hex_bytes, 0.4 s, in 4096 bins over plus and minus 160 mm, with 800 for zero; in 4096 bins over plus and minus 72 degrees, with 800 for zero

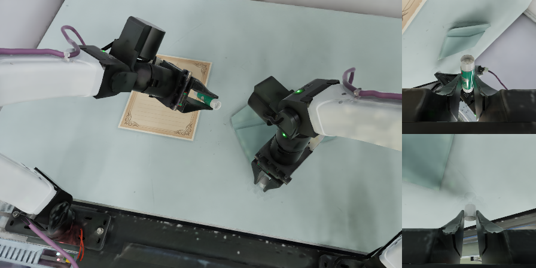R 133 655 265, -1 100 1, 71 1 -71, 18. L 14 565 409, 70 67 25, 40 -66 63, 19. Camera 689, 0 87 50, 100 0 0

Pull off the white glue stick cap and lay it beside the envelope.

7FE806828800800800FFF800800800800800800FFF
